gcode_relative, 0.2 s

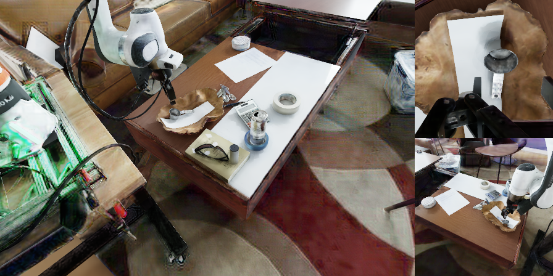R 427 73 131, 0 0 -100, 26 97 0, 68. Camera 153 -603 725, 33 53 -78, 77 -63 -11

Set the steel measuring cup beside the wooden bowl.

G91 G1 X0.0 Y0.2 Z-0.4 A0.1 B-0.1 C-0.1 S68.2
